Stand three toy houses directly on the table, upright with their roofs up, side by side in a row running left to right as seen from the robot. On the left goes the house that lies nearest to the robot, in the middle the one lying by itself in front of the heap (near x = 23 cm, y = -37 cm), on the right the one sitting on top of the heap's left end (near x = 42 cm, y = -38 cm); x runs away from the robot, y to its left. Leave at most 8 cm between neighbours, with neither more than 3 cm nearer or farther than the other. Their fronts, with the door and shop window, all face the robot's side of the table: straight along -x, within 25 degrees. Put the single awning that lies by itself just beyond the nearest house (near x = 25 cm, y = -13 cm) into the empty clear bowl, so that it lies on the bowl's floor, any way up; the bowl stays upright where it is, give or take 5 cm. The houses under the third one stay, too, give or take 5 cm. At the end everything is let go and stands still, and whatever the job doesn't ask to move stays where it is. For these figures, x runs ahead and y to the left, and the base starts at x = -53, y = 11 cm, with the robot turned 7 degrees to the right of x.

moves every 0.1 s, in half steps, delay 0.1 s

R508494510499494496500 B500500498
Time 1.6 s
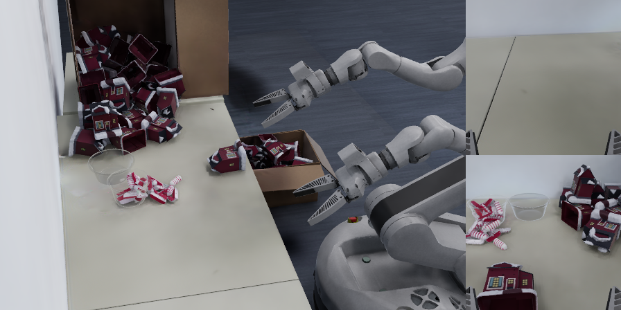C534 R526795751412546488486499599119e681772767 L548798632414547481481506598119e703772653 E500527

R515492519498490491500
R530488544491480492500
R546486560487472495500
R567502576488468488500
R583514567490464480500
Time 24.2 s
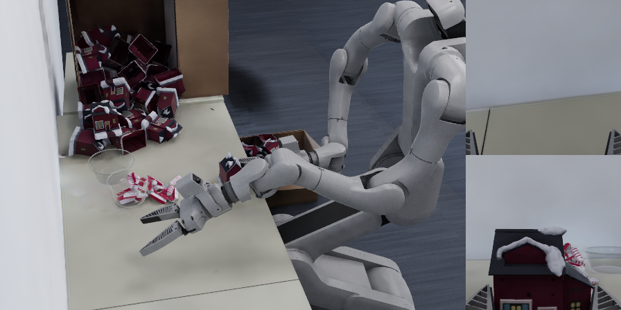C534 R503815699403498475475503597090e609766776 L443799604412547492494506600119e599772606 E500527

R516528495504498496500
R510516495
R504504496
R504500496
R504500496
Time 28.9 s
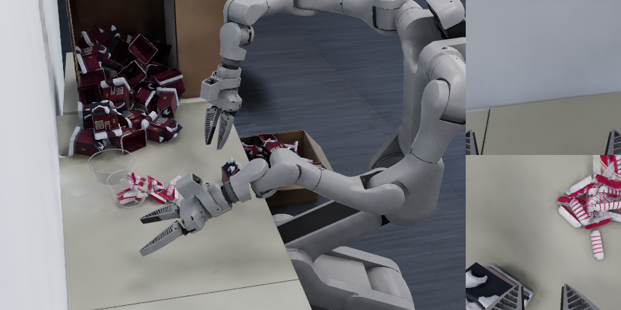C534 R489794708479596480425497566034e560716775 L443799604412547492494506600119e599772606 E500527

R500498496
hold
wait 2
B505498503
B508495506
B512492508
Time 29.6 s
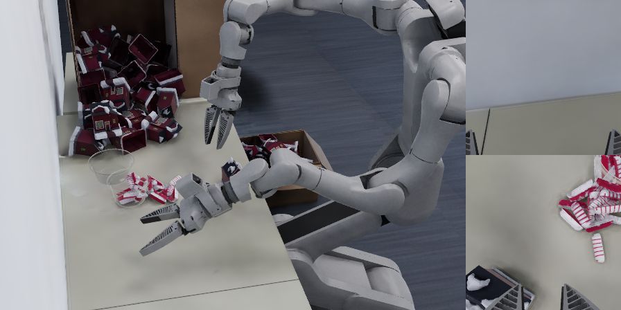C534 R489794707479596479424497565034e560716775 L443799604412547492494506600119e599772606 E500527

B515489509
B516487509
B517487510
B517486510
B517486510
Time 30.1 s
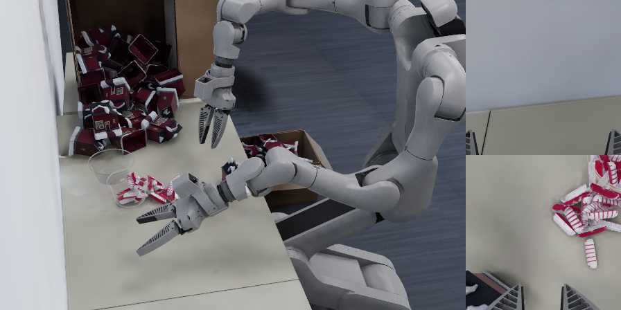C534 R484794708479596479423497564034e554716777 L440799604412547490492506599119e597772609 E500527

B516486510
B516486509
B516486509
B516487509
B517487510
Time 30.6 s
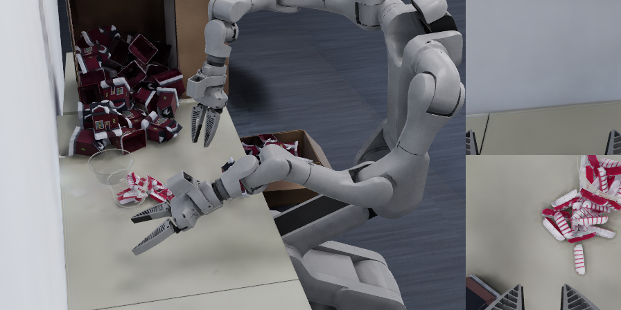C534 R479794710480596479421497562034e547716780 L437799605413547488489506599119e593772614 E500527

B517487510
B517486510
B517486510
B516486510
B516486510
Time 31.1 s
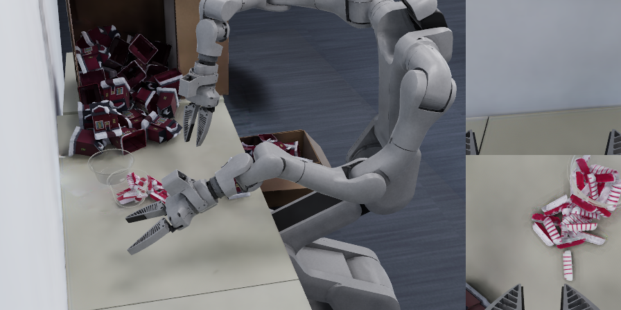C534 R473794711480596478420497560034e539716783 L434799605413547486487506599119e590772618 E500527

B516486510
B516486510
B517486509
B517486509
B517486509
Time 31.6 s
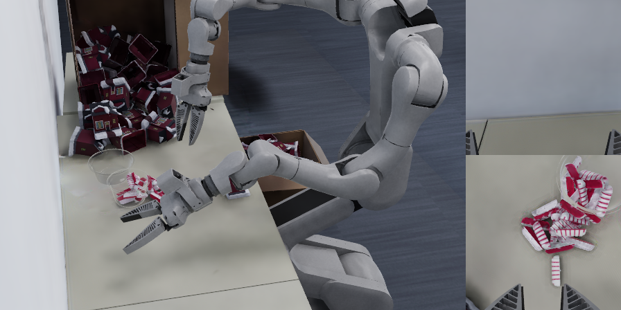C534 R467794712481596478419497558034e532716786 L431799606413547484484506599119e586772622 E500527

B517486510
B513490507
B509493504
B505496502
hold
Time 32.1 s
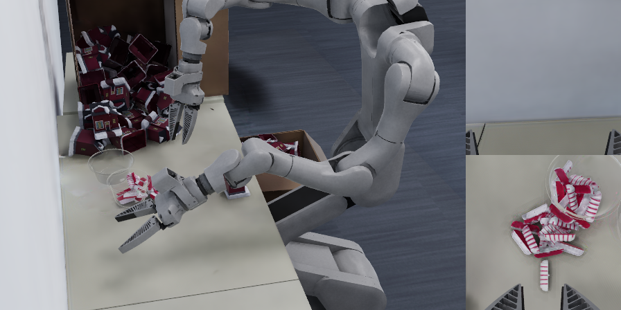C534 R463794714481596477418497557034e526716789 L428799607414547482483506598119e583772626 E500527

hold
hold
R500518498502500498500
R498538498
R500562498507500497500
R500572498507500495500e492504478
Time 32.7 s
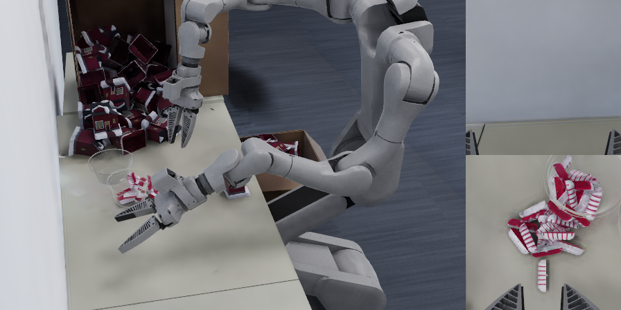C534 R462799714482596479418497557034e525718787 L428799607414547482483506598119e583772626 E500527

R499576494507500495500e488500476
R484558489504500499500
R490550490504500499500
R497548493505500497500
R501530496e493494484
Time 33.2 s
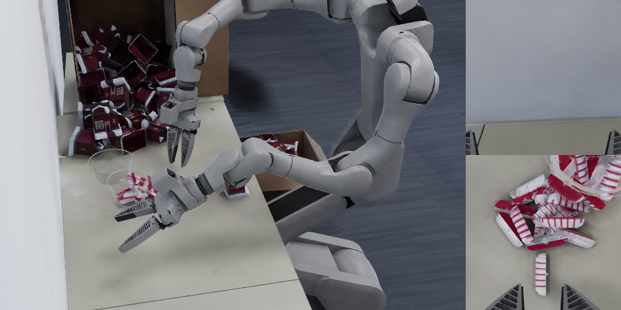C534 R461816713485598485418497557034e523721782 L428799607414547482483506598119e583772626 E500527

R501510496e495488495
R489488492
R495492495
R497494495
R497494495
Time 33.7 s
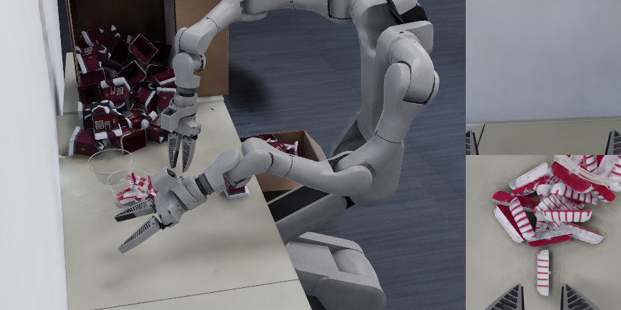C534 R462820713487598486417497556034e522720780 L428799607414547482483506598119e583772626 E500527

R496496497
hold
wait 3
R498510498502500500495
R497522495502502498495
R499530496
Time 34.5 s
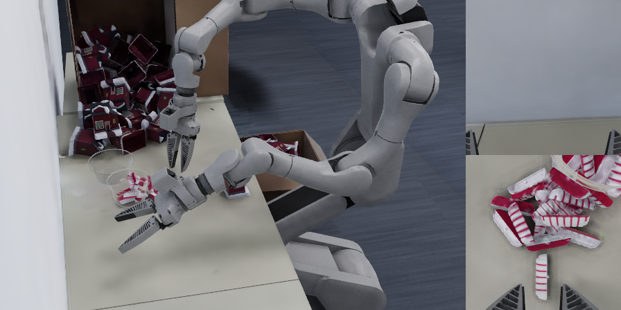C534 R460819712486598486418496557031e522720779 L428799607414547482483506598119e583772626 E500527

R502536498503500496500e493496481
R502536498505500497500e492492478
R490518488
R495516493
R502518500
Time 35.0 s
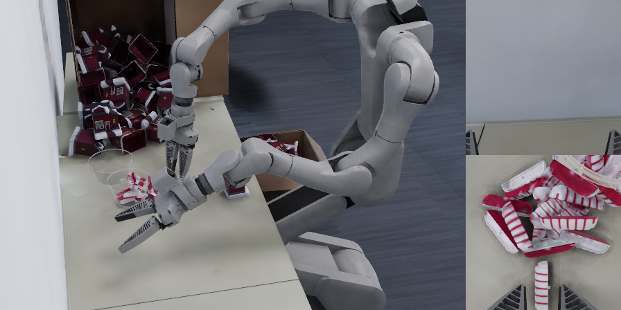C534 R460826711487598488418496557030e521720775 L428799607414547482483506598119e583772626 E500527

R504518503503500496495
R506516503503500496495e495492491
R505512505502498498492e496488499
R498500500500498502492
R498502502500500502492
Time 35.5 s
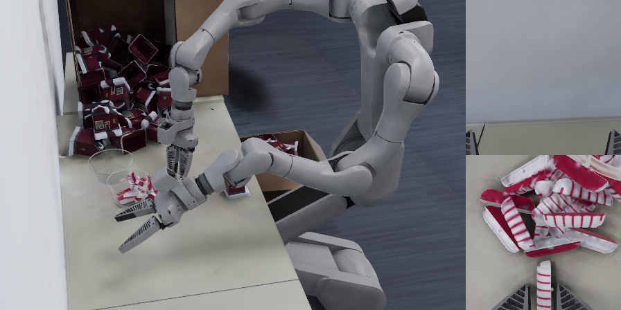C534 R460829711489599489418497557019e520720773 L428799607414547482483506598119e583772626 E500527

R501502504500500500493
R502502502500500498494
R502504502500500498495
R499486504500504502495
R499470504499506504495
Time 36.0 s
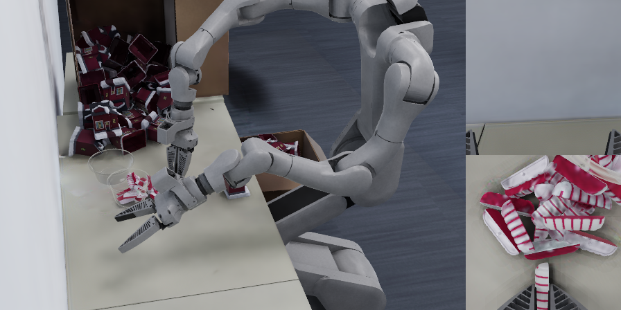C534 R460829710488599488418497557010e520719774 L428799607414547482483506598119e583772626 E500527

R493442505495514507495e505470538
R485422505490520510506e510464548
R462428509489524514500
R452444510487528516500
R451458512487530516500
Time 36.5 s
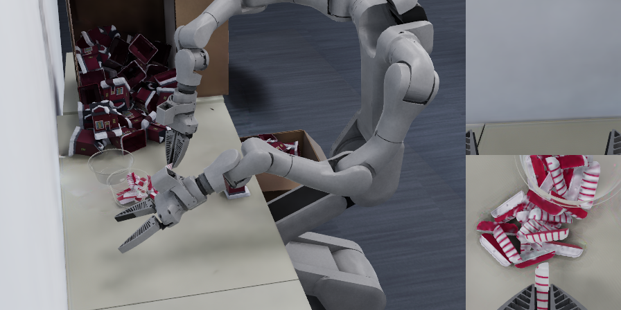C534 R456814711477596485429494570010e522715783 L428799607414547482483506598119e583772626 E500527

R451466512487530516500
R455472510487528516500
R455470510487528514500
R464476510488524510500
R472482507490518508500
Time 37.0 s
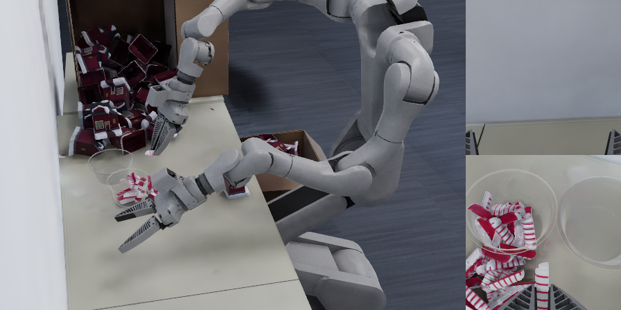C534 R443804714459590482449494586010e527715791 L428799607414547482483506598119e583772626 E500527

R489494504495510505500
hold
R502504498
R502504498
R502504498
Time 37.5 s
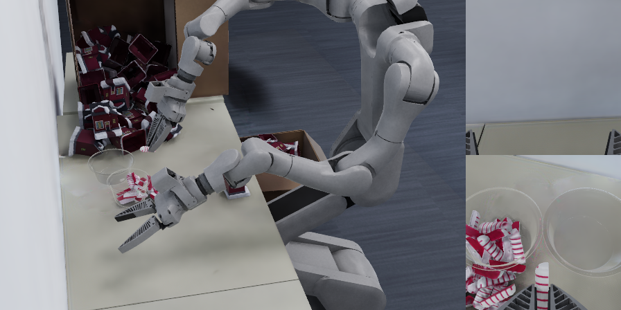C534 R441802714455587483455495589010e528716793 L428799607414547482483506598119e583772626 E500527

hold
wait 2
R479502506498504502500
R457502513497506504500
R429506520497508506500
R413510523495512507500
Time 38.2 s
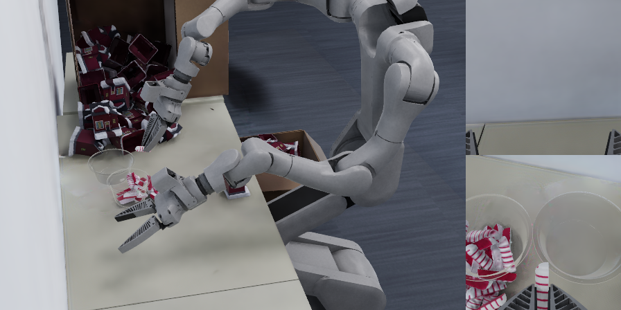C534 R435803716453587483458496591010e528717792 L428799607414547482483506598119e583772626 E500527

R413528523495512507500
R422544517497508506500
R442562508500506502500
R459574501500504502500
R476574496e498548457
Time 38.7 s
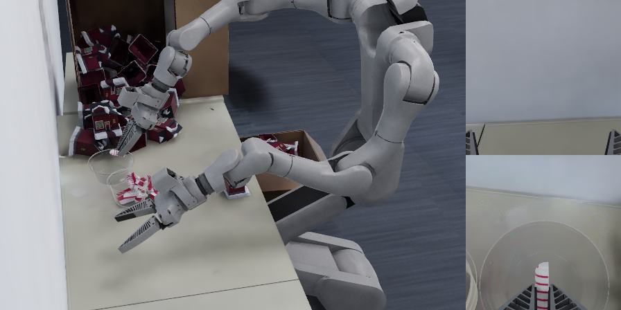C534 R415812721448584484467498594010e524723783 L428799607414547482483506598119e583772626 E500527

R487570496e501544460
R499558496
R499538496
R498518498
R500508498
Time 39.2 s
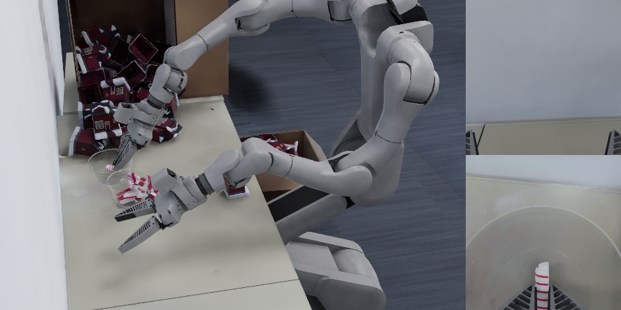C534 R412824720447583484467498595010e524730776 L428799607414547482483506598119e583772626 E500527

hold
hold
hold
hold
hold
hold
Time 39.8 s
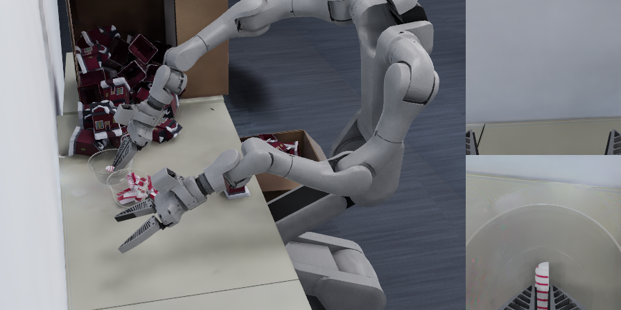C534 R412825720447583484467498594010e524730775 L428799607414547482483506598119e583772626 E500527

hold
R500500500500500500520
R500500500500500500520
R502500500500500500512
hold
R498484502504492499500
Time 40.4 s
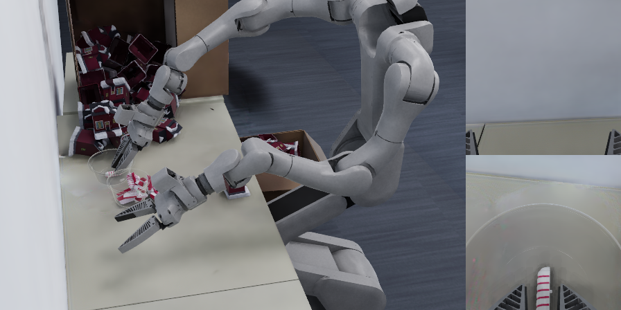C534 R412825720447583484467498594028e524730775 L428799607414547482483506598119e583772626 E500527

R495468503506486499500
R488454500510476500500
R486456501514468499500
R483454503516462499500
R486452501516460499500
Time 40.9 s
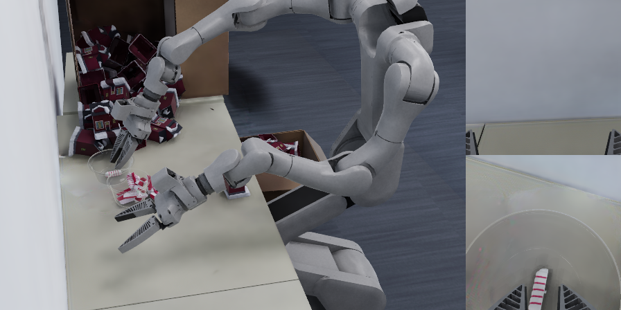C534 R411820721453586481448490585028e521724772 L428799607414547482483506598119e583772626 E500527

R489454504518460499500
R493456507518458501500
R497458508516458501500
R500460512516458501500
R507462516516458501500
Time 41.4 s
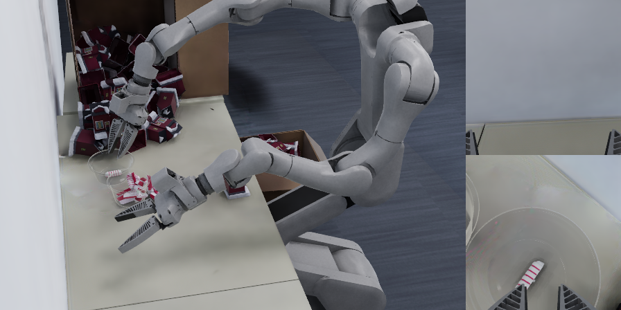C534 R412813725463591480420479556028e518716769 L428799607414547482483506598119e583772626 E500527

R515464519516458499500
R524466527514458499540e503474529
R529468534514458499540e507472542
R543474544514460499536
R548474549516458499519
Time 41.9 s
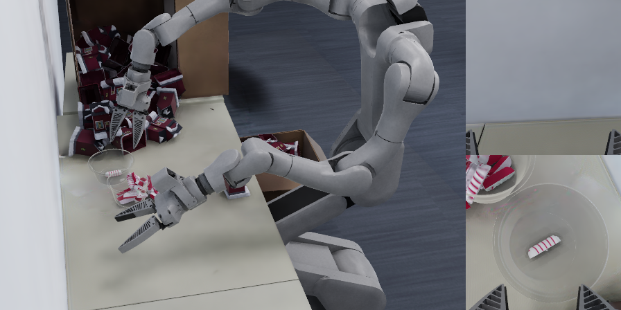C534 R419808733472594482405475517070e519709775 L428799607414547482483506598119e583772626 E500527

R559472555514458499509
R564474560514458499500
R574478566514458499500
R576480566512458500500
R574486566512458500500e553482577
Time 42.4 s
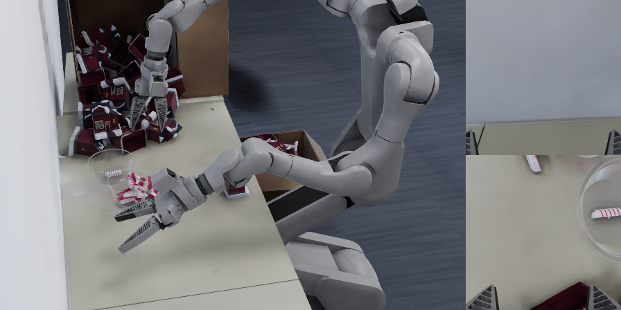C534 R437805750481597489406478475083e526699792 L428799607414547482483506598119e583772626 E500527

R570490563512458500500e553494568
R565502558510458500500
R556504553510458500500
R539504542512458500500
R531508534512456500500
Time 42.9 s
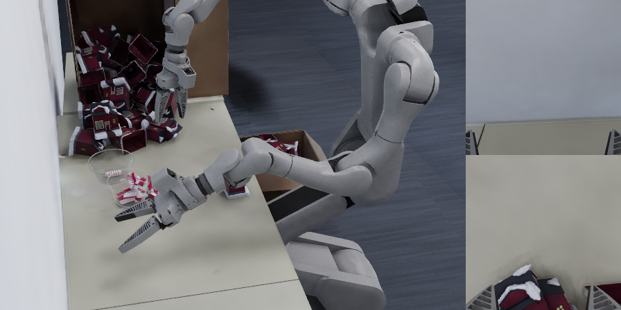C534 R454807767484599495423485438083e536696805 L428799607414547482483506598119e583772626 E500527

R520512524512456500500
R511514516512458500500
R503512507510464500500
R502512500510470500500
R500512500508478499500
